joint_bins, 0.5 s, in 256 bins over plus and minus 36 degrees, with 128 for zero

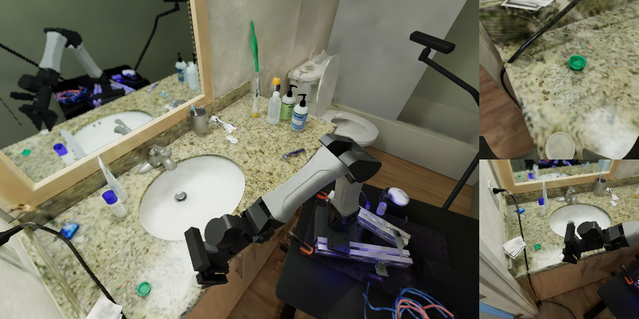R joints 39 106 67 1 0 0, 378 307 19, 62 50 -61, 63 -78 0, 54. Camera 224 480 671, 20 -68 -70, -96 -28 0

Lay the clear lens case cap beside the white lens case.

128 129 128 128 128 128 186
